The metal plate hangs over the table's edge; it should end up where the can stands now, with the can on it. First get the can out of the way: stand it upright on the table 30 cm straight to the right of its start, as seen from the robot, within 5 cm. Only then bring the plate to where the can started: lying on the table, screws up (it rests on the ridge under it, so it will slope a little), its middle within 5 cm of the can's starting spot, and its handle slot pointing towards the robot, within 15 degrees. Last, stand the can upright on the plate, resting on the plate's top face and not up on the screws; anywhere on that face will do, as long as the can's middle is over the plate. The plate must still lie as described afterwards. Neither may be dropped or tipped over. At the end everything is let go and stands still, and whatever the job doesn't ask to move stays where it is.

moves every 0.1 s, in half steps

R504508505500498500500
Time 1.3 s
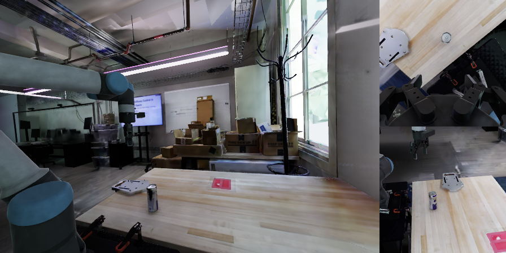C503 R424527418498600498553499415085

R518528514500490500500
R536558525500478500500
R556594537501464502500
R573632545503452501500
R582662545503440501500
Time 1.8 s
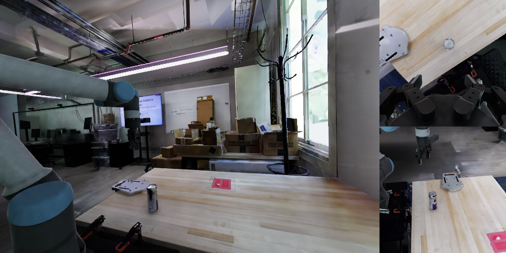C503 R430536423499600498564499423085

R586686541503432501500
R581698530502428499500
R573700518502428499500
R560692504502430499500
R547674495502436499500
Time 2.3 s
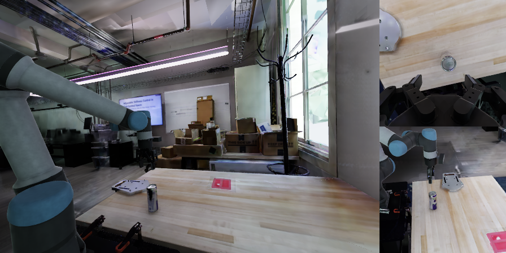C503 R442564428500600500587500451085

R534646488500446500500
R521608488500460500500
R510572489500474500500
R505544491498484501500
R501524493498492501500
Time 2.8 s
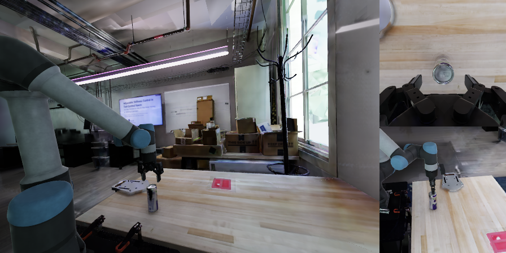C503 R446579427501600500595500469085

R499514494
R497508495
R497506495
R497506495
R498504496
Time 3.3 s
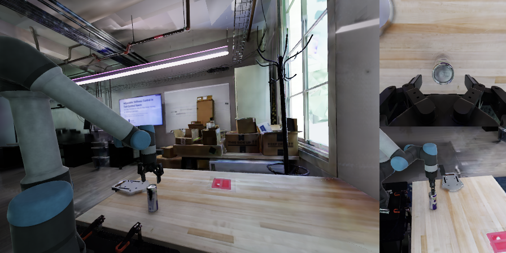C503 R446580426500600500596500471085

hold
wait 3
R502510504
R503522505
R501532506
R501534506
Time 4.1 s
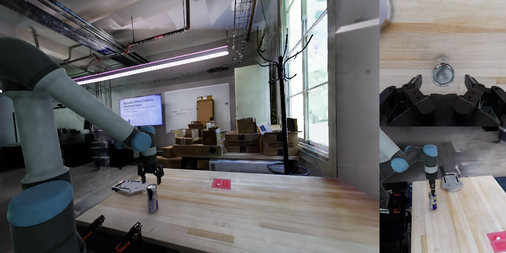C503 R446583426500600499596500470085

R500536504500500500492
R500536504500500500492
R499534503500500500492
R499534503
R498530501
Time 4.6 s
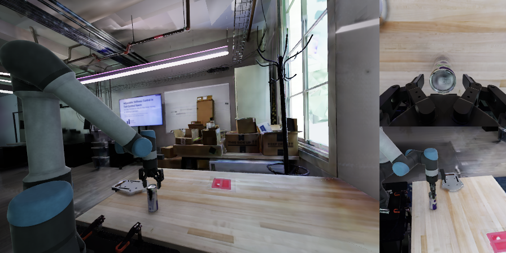C503 R446588427500600499596500470077

R498526501500500500495
R498522501500500500495
R498516501500500500491
R498512501502500499491
R498506501502500499460
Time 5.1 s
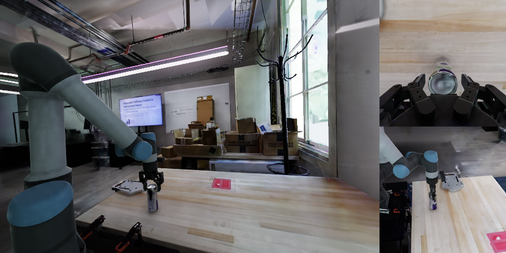C503 R446591427500600500596500470071

R498504501500500500460
R498502501500500500460
R499500503501500502460
R499500503500500500460
R498496501500500500460
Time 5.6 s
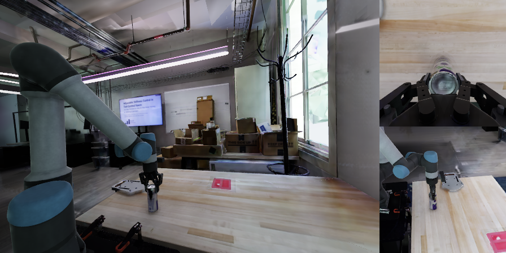C503 R446592427500600500596500470050

R498496501500500500460
R498496501500500500460
R498496501
R499496503
R499496503
R501496502
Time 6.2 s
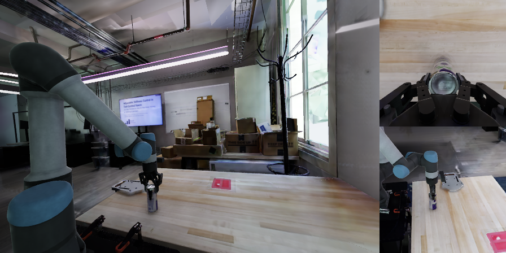C503 R446591427500600499596500470050

R501484502
R503474501
R503464501
R503458501
R503466501
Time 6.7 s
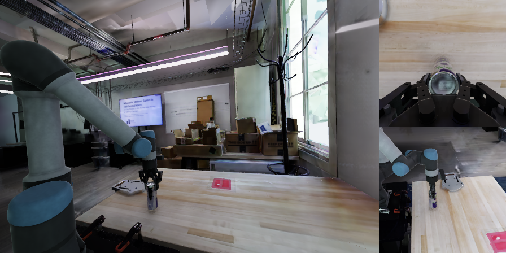C503 R446588427500600500596500470050

R501476502
R501486502
R501492502
hold
hold
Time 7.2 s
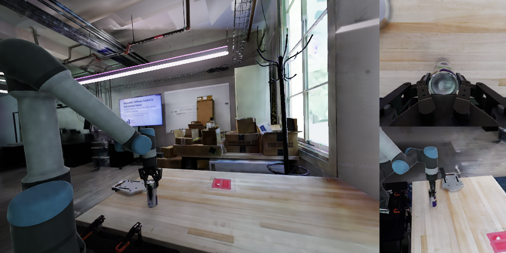C503 R446585427500600500596500470050

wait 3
R533500500
R614496496
R727496477
R711498478
R793502441
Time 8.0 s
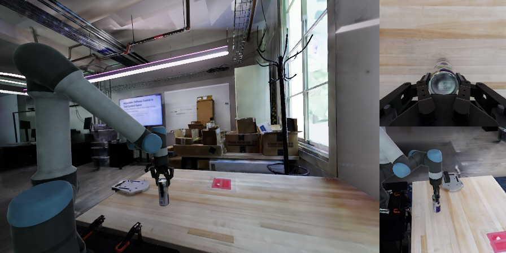C503 R465584426501600500596499470050

R728506443
R781512400
R712512415
R734518383
R700520386
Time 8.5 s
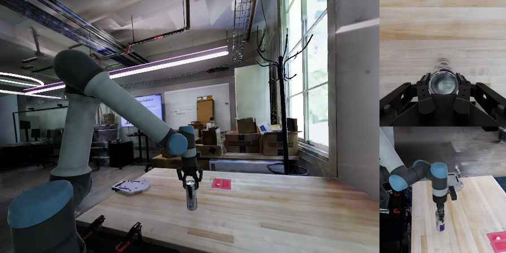C503 R502585414501600500596499470050

R649516408
R596514436
R551510462
R524508480
R511506490
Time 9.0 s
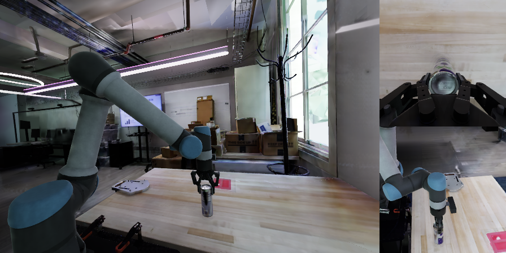C503 R517586405501600500596499470050

R504506494
R501506497
R499504498
hold
hold
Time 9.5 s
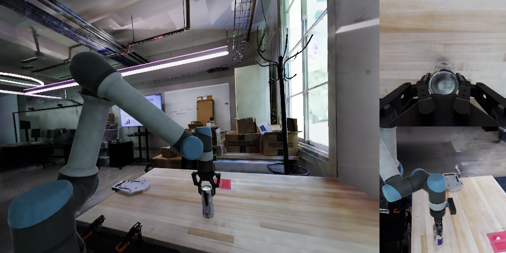C503 R518587405500600500596500470050

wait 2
R498512501
R498524501
R498524501
R498524501
R498520501
R499516503
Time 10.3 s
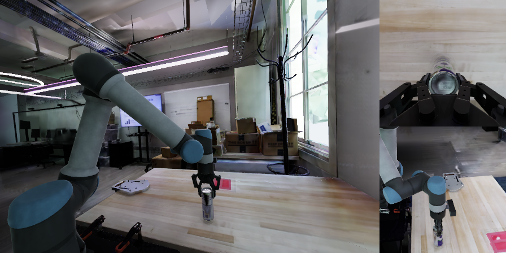C503 R518590404500600500596500470050

R499514503
R499512503
R498510501
R498506501500500500522
R498504501500500500522
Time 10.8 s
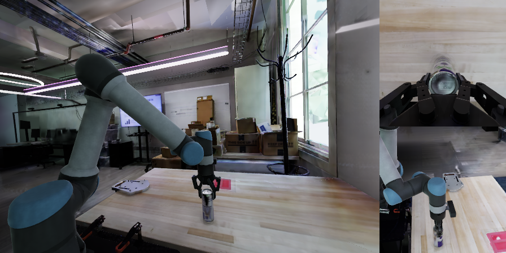C503 R518591405500600500596500470050

R498502501500500500522
R498502501500500500522
R498502501500500500522
R498502501500500500507
hold
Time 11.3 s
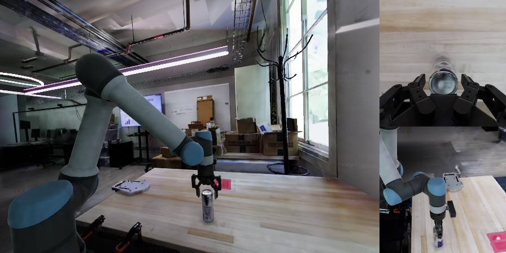C503 R518591405500600500596500470072

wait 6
R500488500
R500476500
R500464500
R503454501
R503448501
R504444500
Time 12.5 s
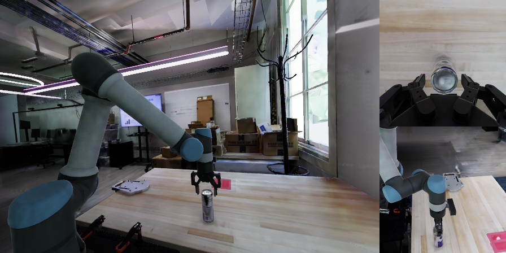C503 R517587405499600500596500470072

R504442500
R503444501
R503456501
R503468501
R503478501
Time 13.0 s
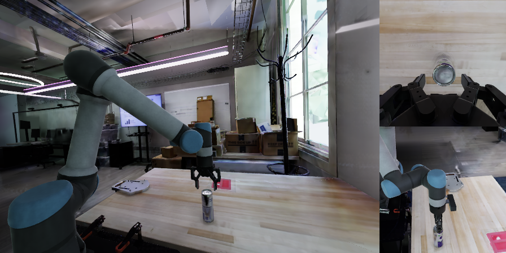C503 R517581405499600500596500470072

R504484500
R503490501
R503494501
hold
hold
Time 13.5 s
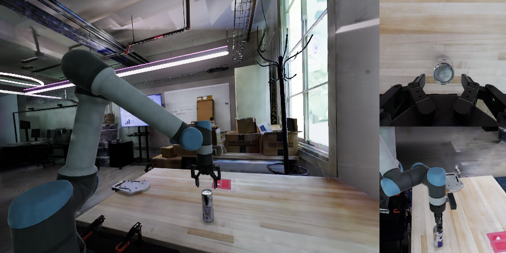C503 R518579405500600500596500470072

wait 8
R496504506
R489506532
R478508569
R460512615
R437514664
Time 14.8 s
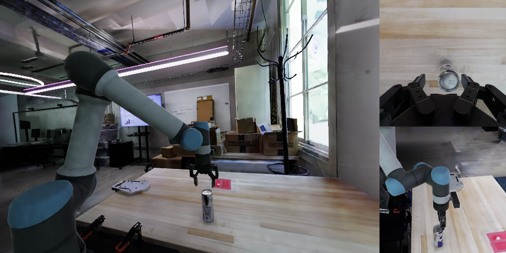C503 R515581412500600500596500470072

R409520708
R374524745
R393520698
R363524717
R324528734500502500500
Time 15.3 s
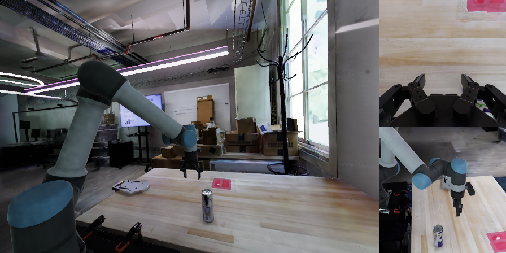C503 R499584444500600500596500470072

R352524687
R307530708
R351522652
R300528674
R343520631
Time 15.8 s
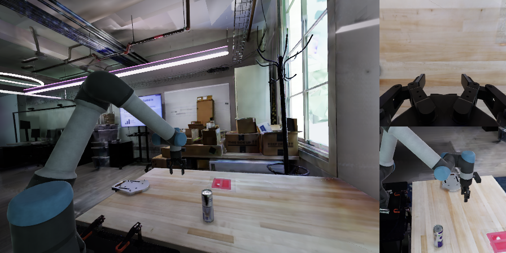C503 R473589472500600499595500470072

R285530652
R331522615
R269530633
R319524598
R258532610
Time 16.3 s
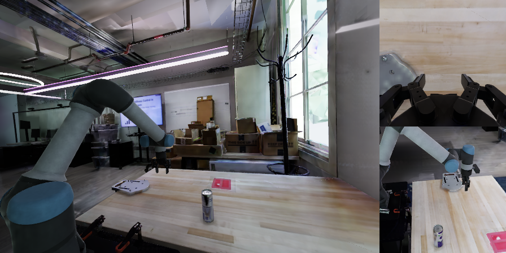C503 R443593491500600499595500470072

R313524581
R255532585502502499500
R312524562
R260532560
R223536551
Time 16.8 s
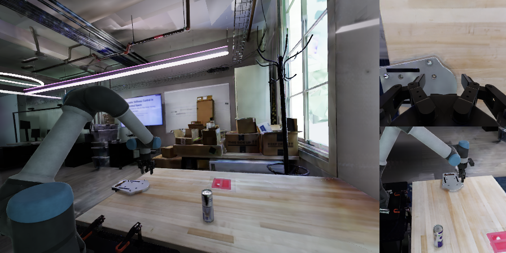C503 R410598503500600500595500469072

R272530539
R252532529
R254532514
R258532504
R283528496
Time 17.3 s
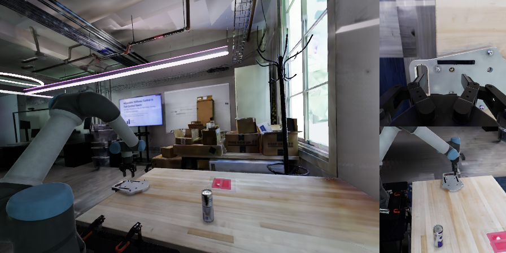C503 R373603506500600500595500469072

R332522492
R390514493
R437508497
R469502500
R486500502
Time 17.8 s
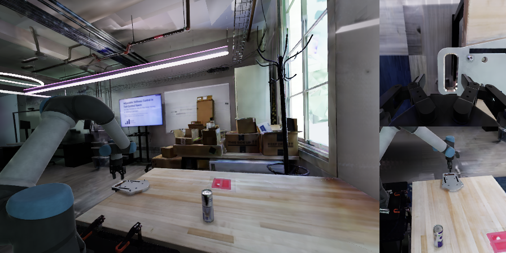C503 R356605505500600500595500469072

R493498503
R497498504
hold
hold
hold
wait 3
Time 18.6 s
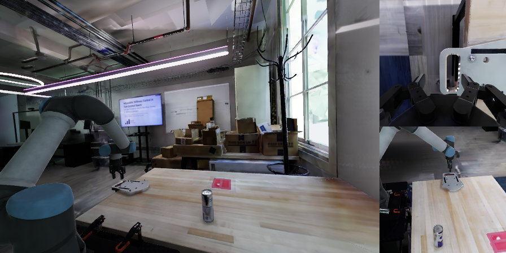C503 R355605506500600500595500469072

R498510496500500500460
R497518493500500500460
R495530494500500500460
R495538494
R497534495500500500464
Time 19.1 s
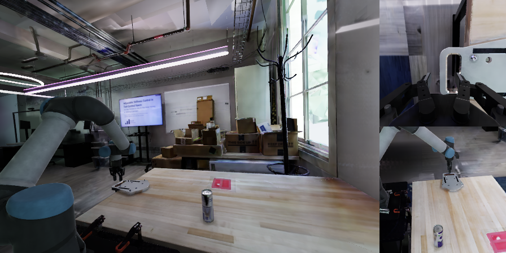C503 R355608505500600500595500469042

R498534496500500500478
R498536496500500500491
R498538496500500500495
R499540498
R499538498
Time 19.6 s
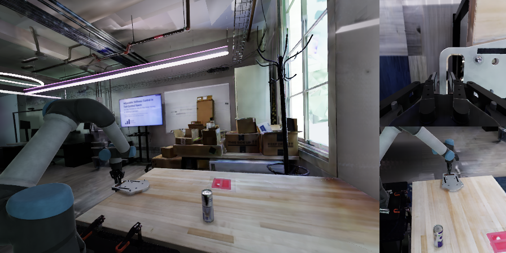C503 R355612505500600500595500469026

R499534498
R499528498
R498524496
R500518496
R500514496
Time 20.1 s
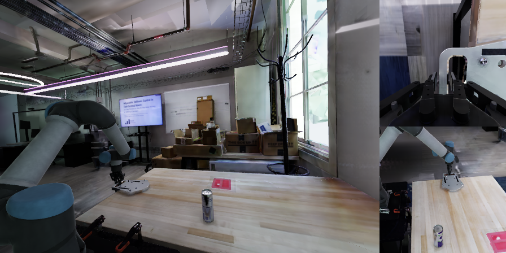C503 R355617505500600500595500469027

R500510496500500500473
R499508498500500500473
R499506498500500500473
R499504498
R499500498498500501482
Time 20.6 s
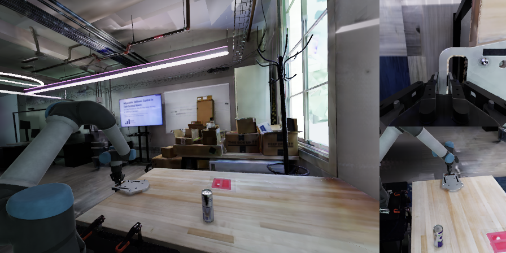C503 R355617505500600500595500469018

R500496496498500501482
R500496496498500501482
R499496498
R499498498
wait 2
R501494497
R501492497501500502490
R501480497503500507490
R502470499503500512490
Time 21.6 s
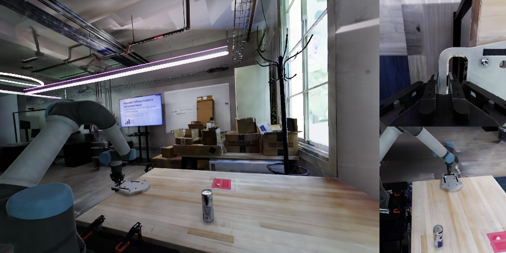C503 R355617504499600500595501469018

R503458501505500515490
R504450503506500517490
R504452503508500516490
R504450505508500516490
R504448505509500518490
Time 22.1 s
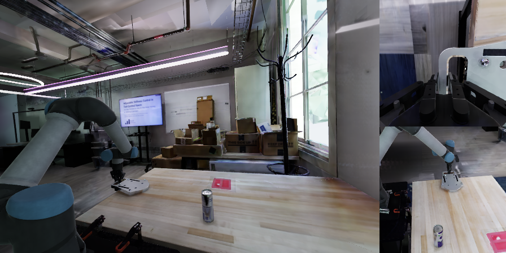C503 R355612504491600501595509469018

R504450505508500516490
R504460505508500512490
R503470505505500506490
R503478505
R503484505
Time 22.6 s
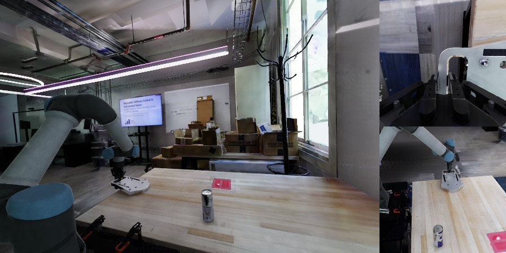C503 R355608504486599503594515469018

R501486506
R501488506
R501488506
R500490504
R500494504
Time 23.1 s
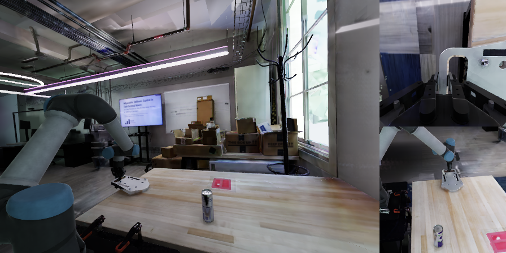C503 R355607504485599504594515469018

R501496502
hold
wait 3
R508502489500498500490
R515502481500494500490
R523502474500492500490
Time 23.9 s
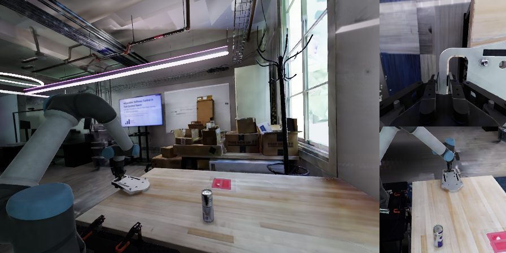C503 R356606504485599505594515470018

R528502466500490500490
R531502463500490500490
R529502464500490500490
R531502463500490500490
R531502463498488501490
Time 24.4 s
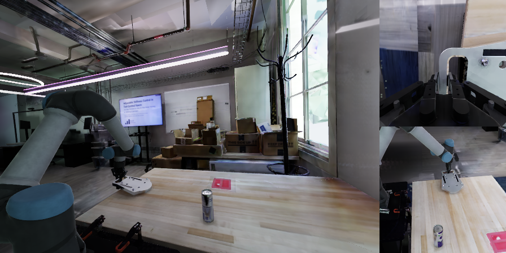C503 R360606499485599504596516475018

R533502462498488501490
R535502461498488501490
R535502461498488501490
R534502464500490500490
R534502464500490500490
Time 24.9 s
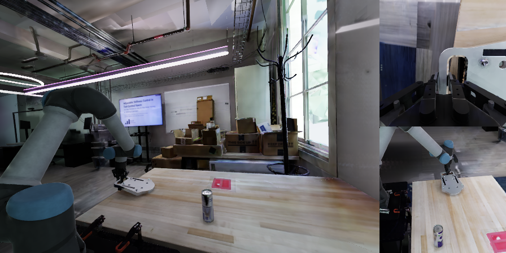C503 R365606494484599503597516481018

R534502464500488500490
R534502464500488500490
R534502464499488498490
R535502463497488499490
R534502464497488499490
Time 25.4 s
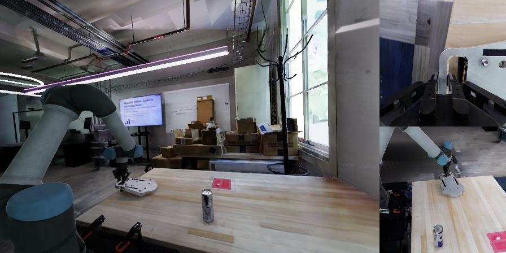C503 R370606489484599503598516487018

R534502464498488501490
R535504463498488501490
R535504463500488500490
R535504463500488500490
R535502463500488500490
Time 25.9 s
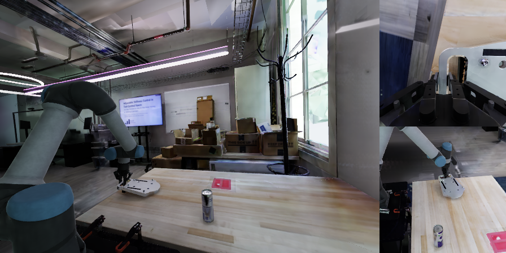C503 R375606484484599501599516494018

R534502466499488498490
R534502466497488499490
R536502465497486499490
R536504465498486501490
R538504464498486501490
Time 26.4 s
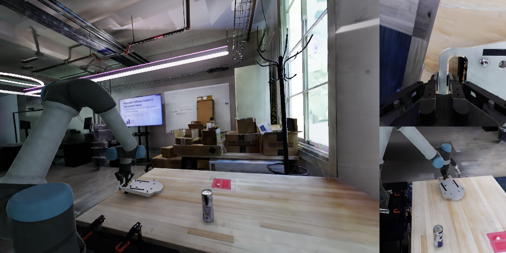C503 R381606479484599500599516502018

R538504464498486501490
R536502465498486501490
R536502465499486498490
R536502465499486498490
R536504465499486498490
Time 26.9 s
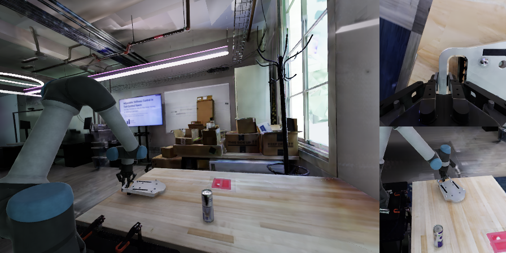C503 R386606474484599499598516509018

R538504464497486499490
R538504464498484501490
R535502467498486501490
R536502465498486501490
R536502465498486501490
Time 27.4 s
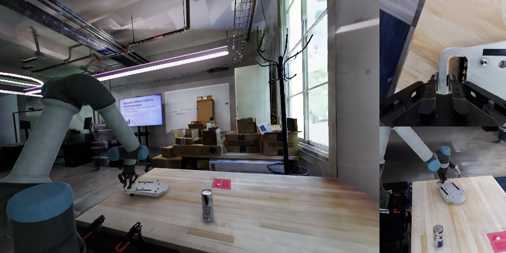C503 R391606470484599498597516516018

R535504463497484499490
R537504462497484499490
R537504462497482499490
R536504465497484499490
R536504465498484501490
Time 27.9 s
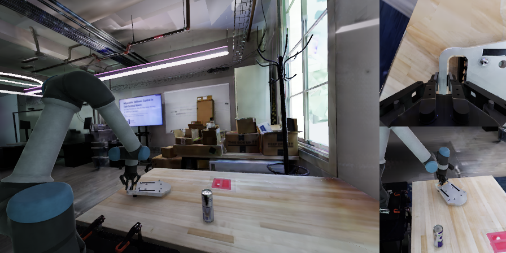C503 R397606464485599496596516525018

R535502463498484501490
R535502463498484501490
R535502461498482501490
R535504461497482499490
R534504464497482499490
